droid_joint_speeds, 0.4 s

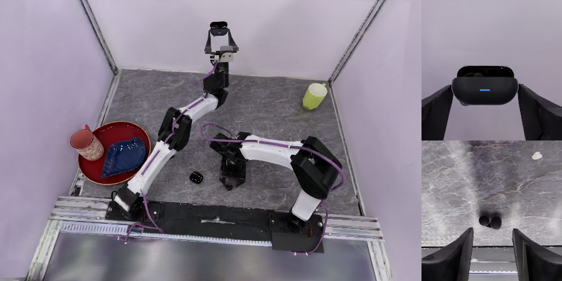R joints 54 99 62 -52 0 59, 133 -57 33, 1 2 -100, -6 -100 -2, 42. L joints -33 161 142 75 -25 33, 608 23 348, 65 10 75, 13 -99 2, 68. Camera -191 6 919, 50 3 -87, 7 -100 1

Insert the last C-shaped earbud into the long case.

[0.12, -0.04, 0.00, 0.05, -0.02, -1.17, 0.50, 0.00, 0.00, 0.00, 0.00, 0.00, 0.00, 0.67]
